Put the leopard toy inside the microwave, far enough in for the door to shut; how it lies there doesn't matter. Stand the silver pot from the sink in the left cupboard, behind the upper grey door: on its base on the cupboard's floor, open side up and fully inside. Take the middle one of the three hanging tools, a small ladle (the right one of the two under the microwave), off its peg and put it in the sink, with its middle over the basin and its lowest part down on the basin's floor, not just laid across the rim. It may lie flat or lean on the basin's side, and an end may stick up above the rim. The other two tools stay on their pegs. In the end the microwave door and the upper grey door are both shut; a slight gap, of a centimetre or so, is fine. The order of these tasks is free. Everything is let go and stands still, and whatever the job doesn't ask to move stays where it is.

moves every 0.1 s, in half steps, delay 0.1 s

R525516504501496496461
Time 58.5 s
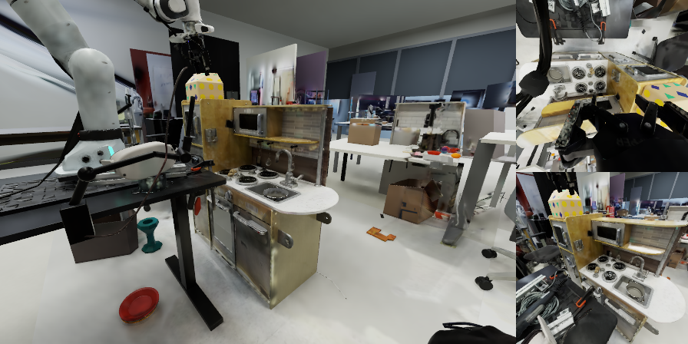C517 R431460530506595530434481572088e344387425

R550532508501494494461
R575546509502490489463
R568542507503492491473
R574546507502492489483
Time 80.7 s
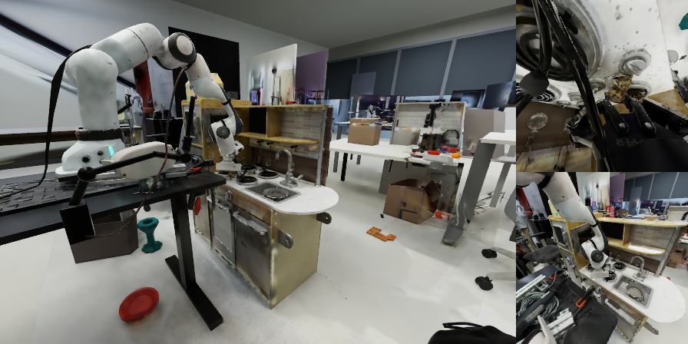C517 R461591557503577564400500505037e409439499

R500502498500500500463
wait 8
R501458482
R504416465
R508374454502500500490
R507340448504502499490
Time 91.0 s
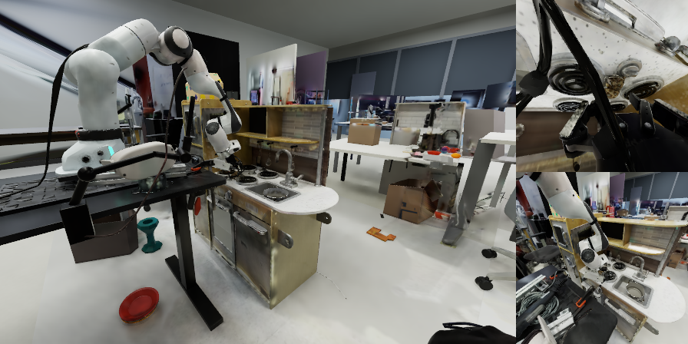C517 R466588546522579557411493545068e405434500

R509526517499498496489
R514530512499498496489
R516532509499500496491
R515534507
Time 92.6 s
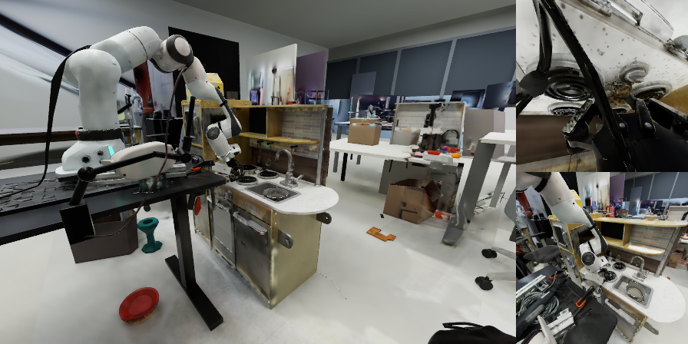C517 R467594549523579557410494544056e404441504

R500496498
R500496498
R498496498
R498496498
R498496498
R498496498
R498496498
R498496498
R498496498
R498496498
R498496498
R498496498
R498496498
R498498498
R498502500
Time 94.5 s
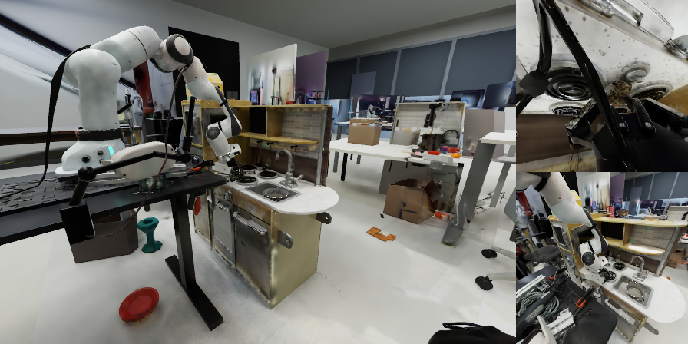C517 R467593548524579557411494545041e404441503

R496504503500498502463
R496504503500498502463
R496502503500498502463
hold
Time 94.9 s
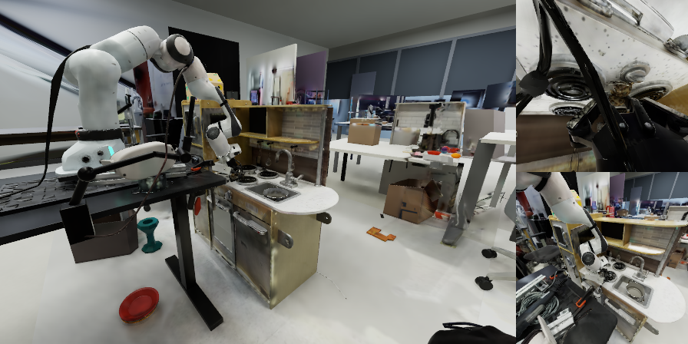C517 R467593548523579557411494545038e404440503

hold
hold
hold
hold
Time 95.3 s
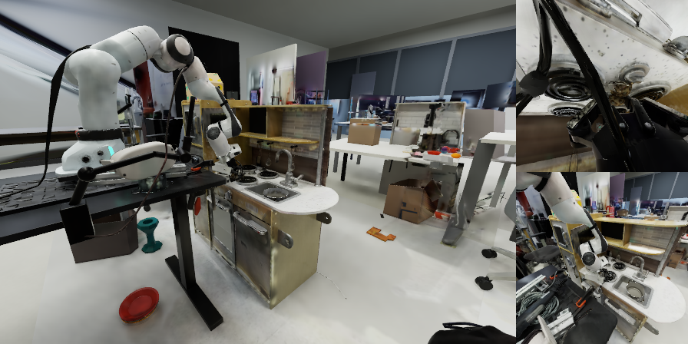C517 R467593548522579557410493544038e405440503

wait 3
R502492502
R502486502
R502472502
R502460498
R499466494
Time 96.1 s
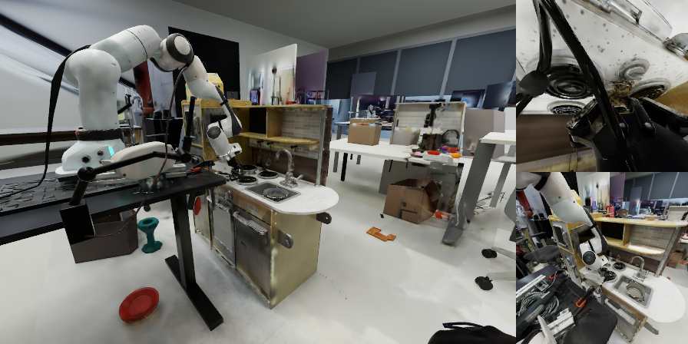C517 R467592550522578558410493544038e404439503

R496476490
R494488489
R494496487
R494500489
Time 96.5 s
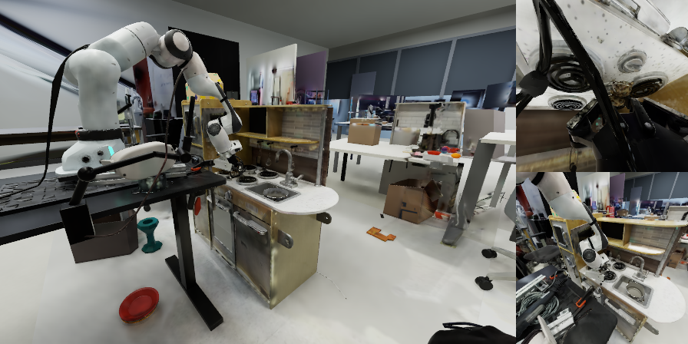C517 R467588550522578559410493544038e404437502

R497500492
hold
hold
hold
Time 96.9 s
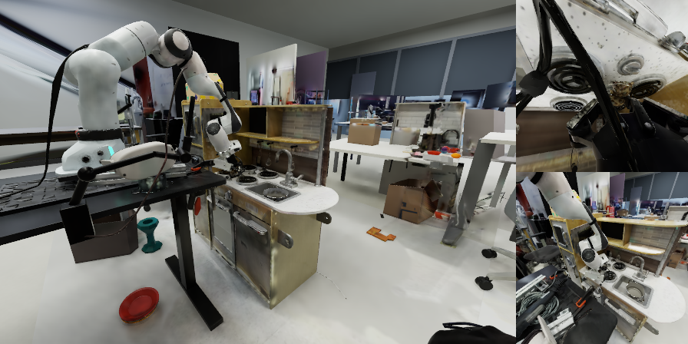C517 R467588548522579557411493544038e404436502

hold
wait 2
R502460486
R502420467
R507382458504500497490
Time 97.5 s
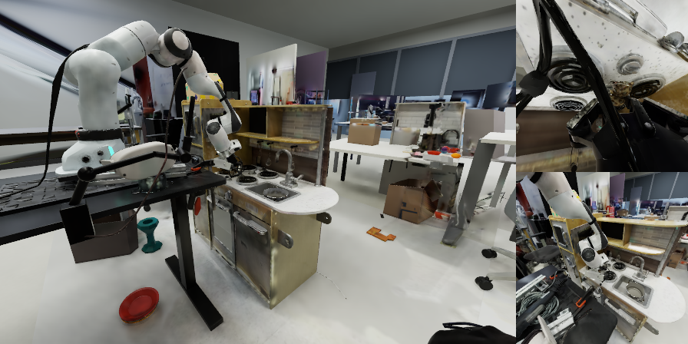C517 R467587548522579557410493544038e403434501

R513356455508502497490
R519344466515500493490
R521342478521498490490
R524344498528496487490
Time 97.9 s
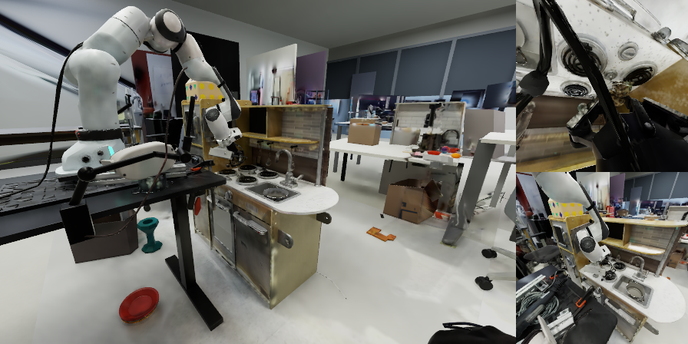C517 R470569544524577559410495543038e401421494

R527348514534492484490
R530350523537490481490
R533352525539488479490
R538356530539488479490
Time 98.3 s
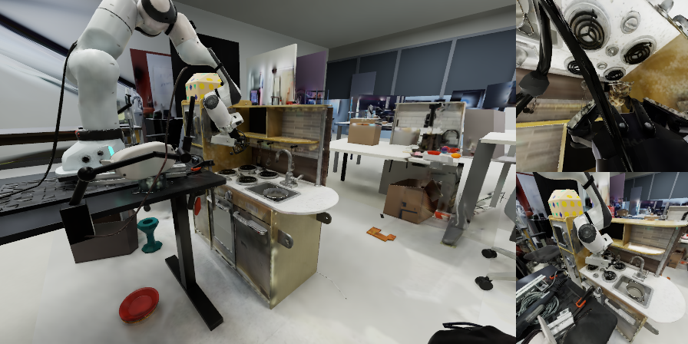C517 R474547546528567569409496540038e397409484

R538360534537488477490e476458457
R543382549531490480490e482476479
R543402564528492483490
R540436580518492487490
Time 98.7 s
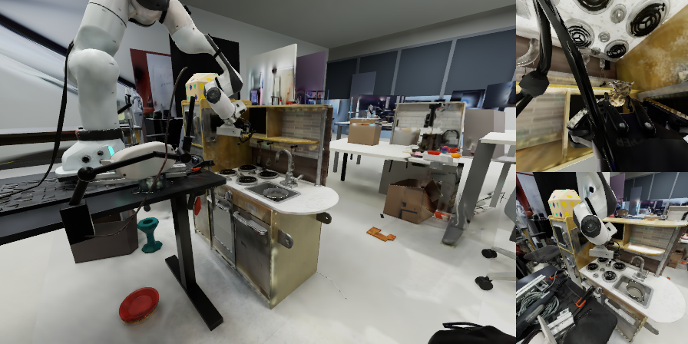C517 R480528551530552580407498536038e394403478

R547460593512494490490
R548480591509496492490
R553498596508498497490
R555514598
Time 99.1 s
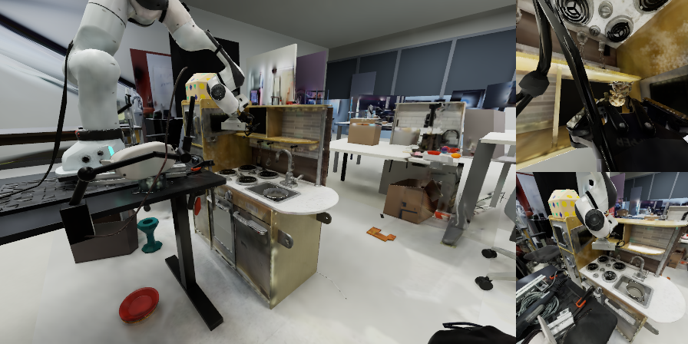C517 R484519562529546584406501533038e393403479

R560522601
R560524603
R560524599
R554522590
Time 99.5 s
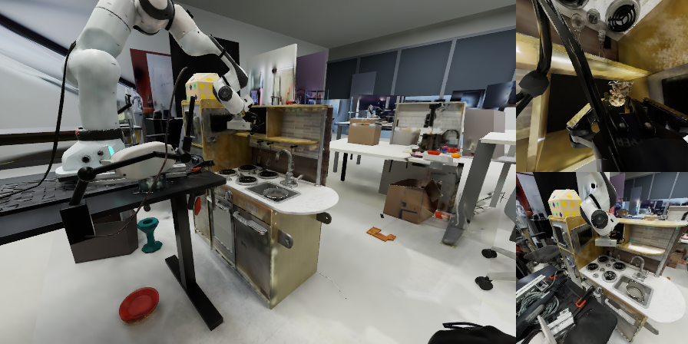C517 R488519575528545585405500532038e396409485

R550522577
R543520560
R536528546
R530532535
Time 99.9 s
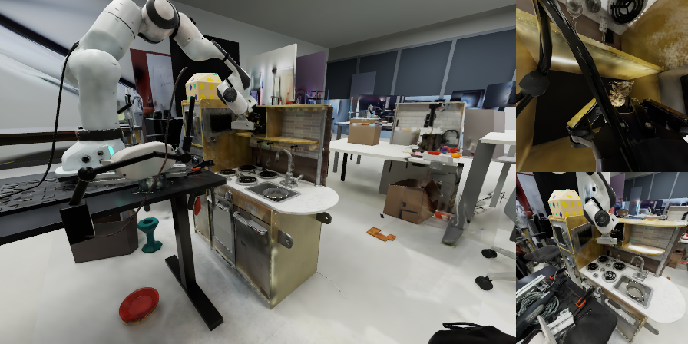C517 R493520584529545585405500532038e398414490

R525536530
R523536527
R521530525
R520528521
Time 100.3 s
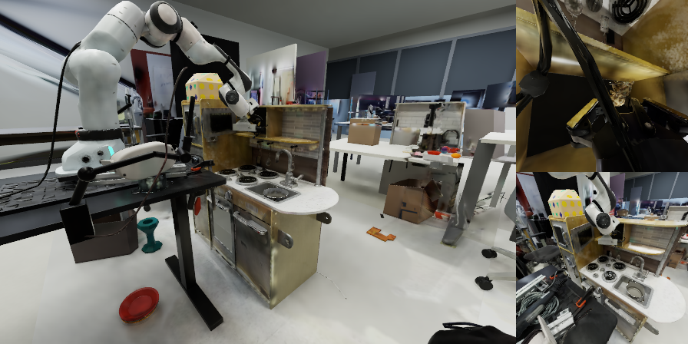C517 R494523586529545585405501532038e399418493

R517528517
R517528515
R517524515
R517518515
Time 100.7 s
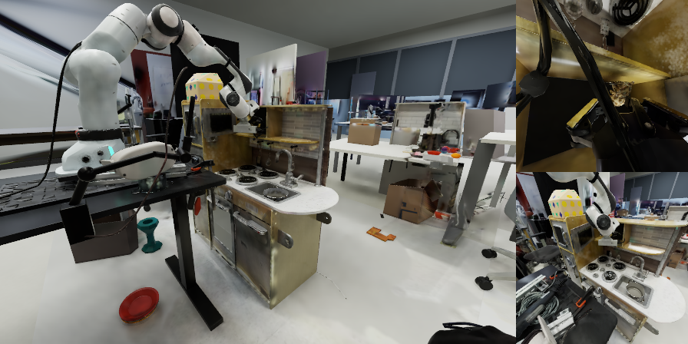C517 R494526587528546584405501531038e400419494

R517514515504506499490
R517510515504506499490
R517510513
R514510512
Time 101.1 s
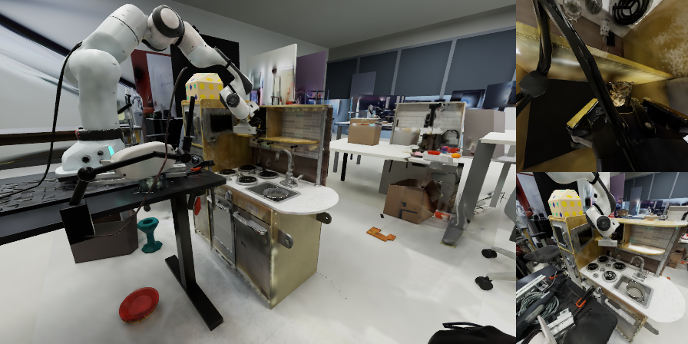C517 R495527587529545584405500533038e400421494

R510510508
R507506505
hold
hold
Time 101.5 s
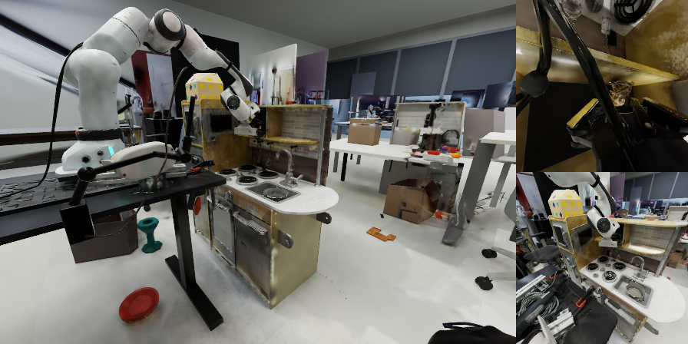C517 R496529589530545584406499534038e401423496

R499496496
R497496496
R497496496
R497496496
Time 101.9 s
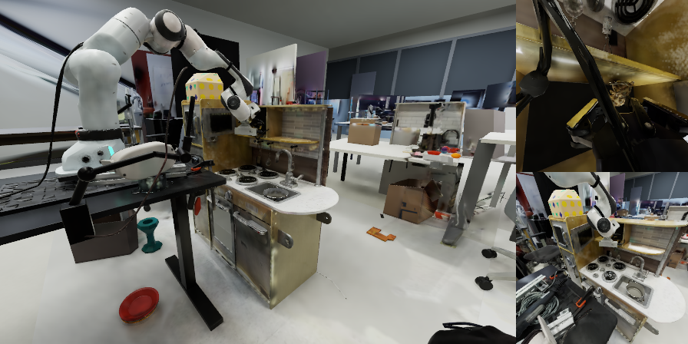C517 R497528589531544584406500534038e401423496

R497496496
R497496496
R497496496
R497496496
R497496496
R497498496
R497498496
R497498496
R497500496
R497500496
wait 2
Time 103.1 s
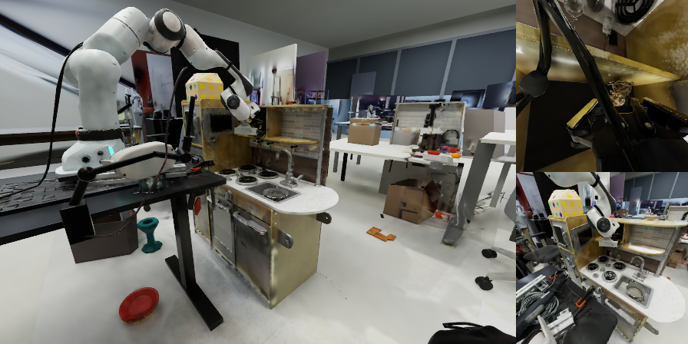C517 R497528589531544584406500534038e401423496

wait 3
R500504502
R500508502
R500512502
R500516502
R500514502500498500524
R501512504500498500524
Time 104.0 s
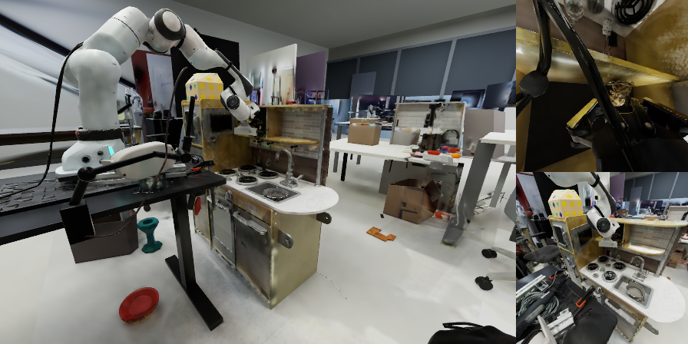C517 R496529588531545584406500534038e401422495

R503510506502498500524
R503510506502498500517
R503510506502498500508
R503510506
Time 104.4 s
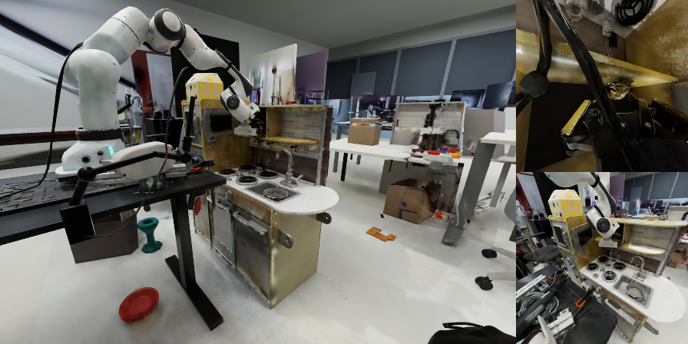C517 R496529588531545584406501534062e401422495

R503510506
R503506506
R505504505
R507500505
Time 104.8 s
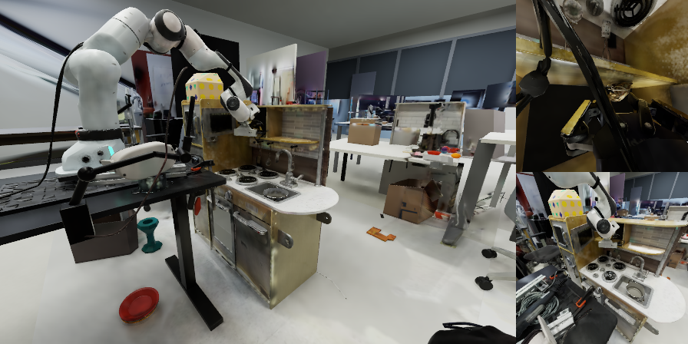C517 R495530588530545584406500533062e401423496

R509498505
R507496503
R496488476
R483480448
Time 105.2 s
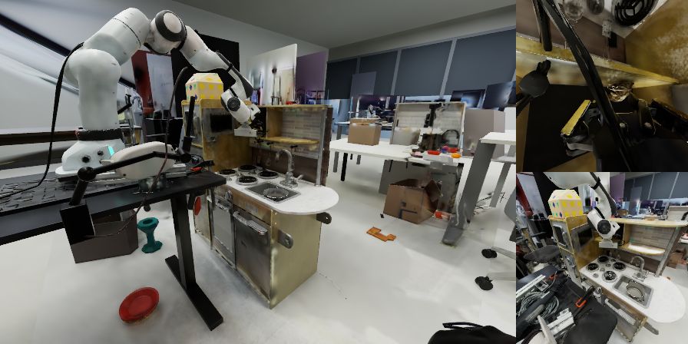C517 R496530588530544585406501533062e401423496

R471472424
R457462404
R447452395
R441446394
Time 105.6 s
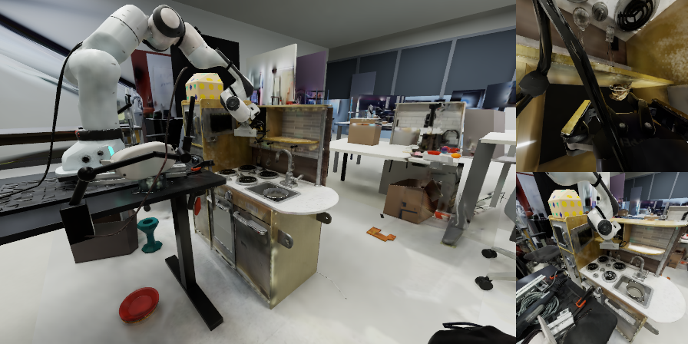C517 R496529580531544584406502534062e401419493

R431442396496496503500
R422440402492492503500
R423446418491490506500
R416442427485484505500
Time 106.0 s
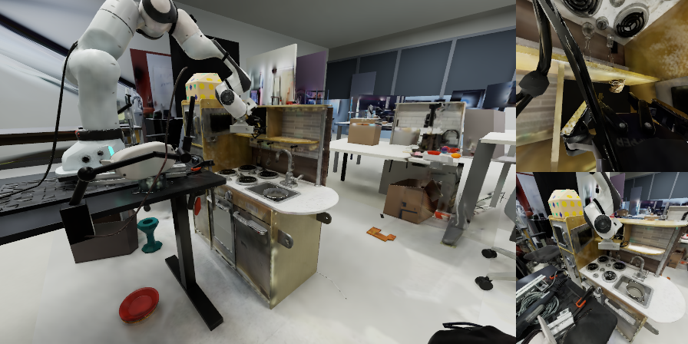C517 R493523568531545583406502534062e397410485

R409438430479480506500
R404434435469476507500
R399426442461474509500
R398422451457474507460
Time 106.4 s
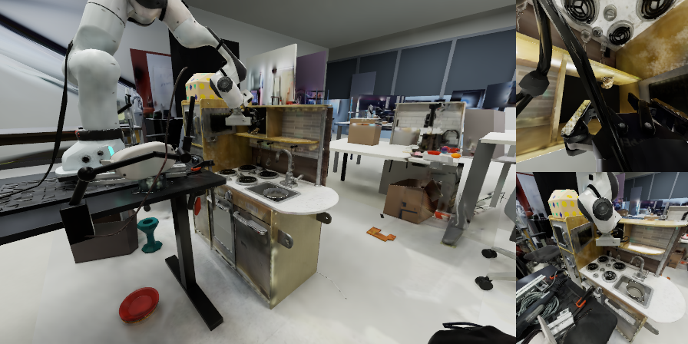C517 R484516560522553582403505523062e392401477

R397420457455474508460
R399422456454474506460
R403426454456474505460
R407428453456474504461
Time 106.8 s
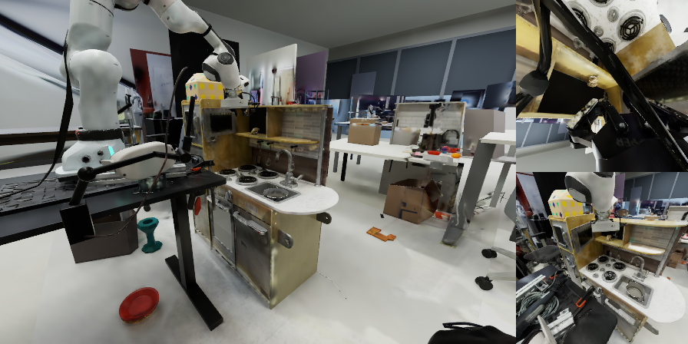C517 R472505556508570571400505506035e383393467

R410428450456476504470
R407430455458476503480
R404430460460476503490
R398442473466478502500
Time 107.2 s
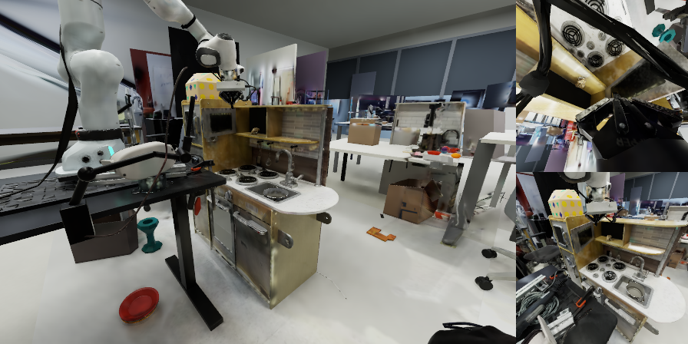C517 R462495552498584554401504489001e377388458

R394454486470480501500
R413470493478486502500
R412486507484490499500
R411496515487492498500
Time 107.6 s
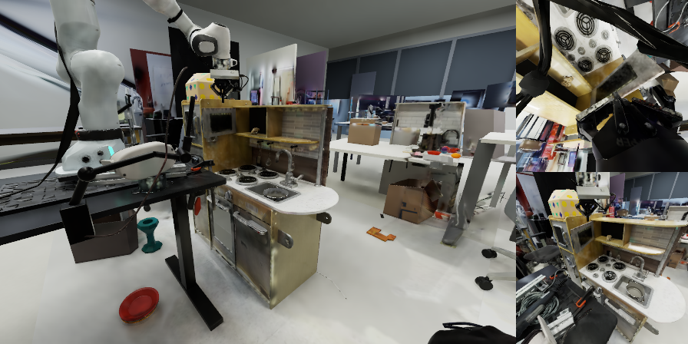C517 R450488552491591541403501478001e372386451

R404500521487492498500
R399500526489492498500
R397498528489492496500
R401496527491494495500
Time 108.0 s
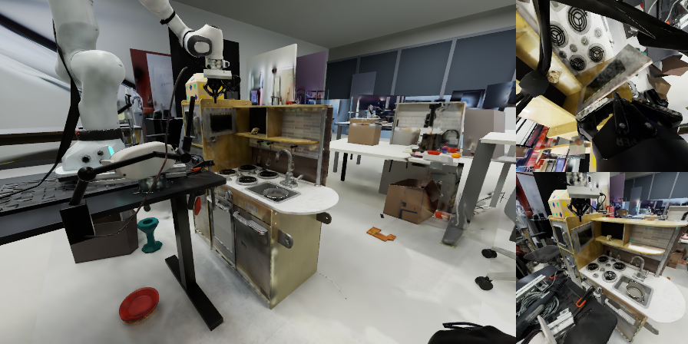C517 R437489557489593536404499472001e370386451

R427494515493496495500
R456506502497500494500
R482516491497502494500
R494532487499504494500
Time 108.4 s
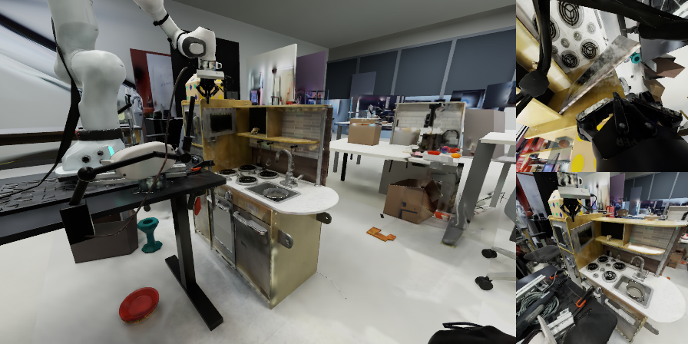C517 R427490561487593533405498468001e369385451

R498540490499504494500
R499542494501504494500
R500540498501504494500
R498534502503502493500
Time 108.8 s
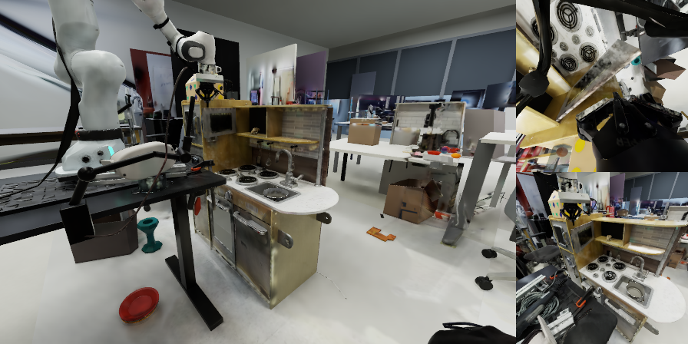C517 R427495559487594531405497469001e369386452

R497526505503502495500
R495522505505500495500
R493518507505500495500
R493514505505500495500
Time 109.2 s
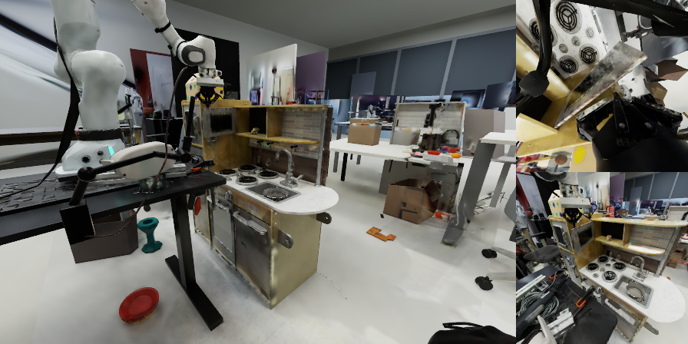C517 R427500559488594531405498470001e370386454

R493512505503500495500
R495510505503500495500
R495508505503502495500
R495504507505502495500
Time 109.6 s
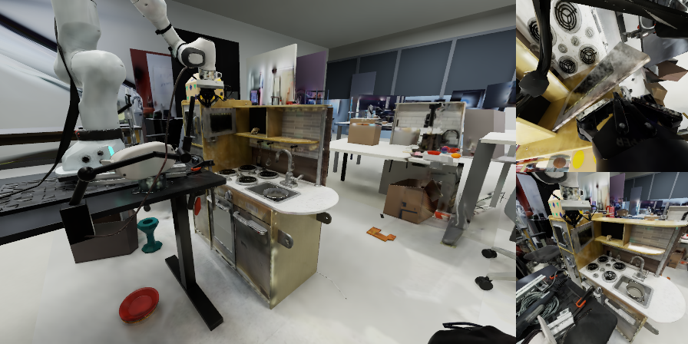C517 R427502559488594531405497470001e370386455

R495502507505502495500
R493500505505500495500
R493500505503500495500
R493500505503500495500
